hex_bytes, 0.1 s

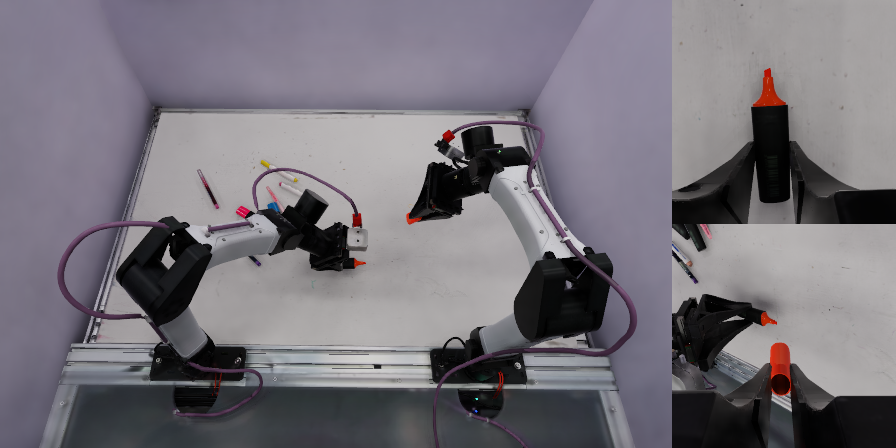R 175 769 443, -54 81 23, 83 56 -1, 15. L 9 899 385, 71 70 -3, -3 -2 -100, 26. Camera 954, 0 88 48, 100 0 0

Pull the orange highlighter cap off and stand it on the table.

7EF81B8007767FA7F6FFF7DE800826800800800FFF
